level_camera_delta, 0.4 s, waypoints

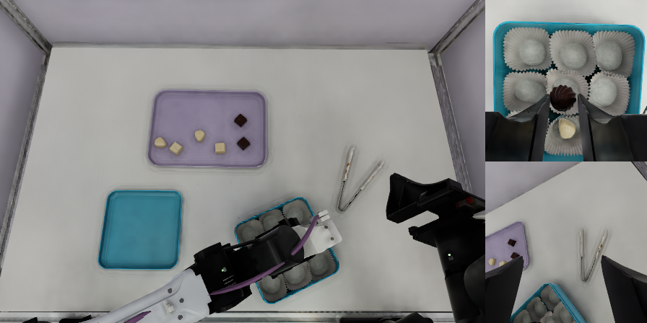R 277 466 110, 14 33 93, 90 35 -26, 86. L 97 673 41, 64 71 30, 43 0 -90, 29. Camera 760, 0 95 32, 100 0 0

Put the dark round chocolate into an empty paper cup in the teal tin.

R500500500 L501513497498502503480
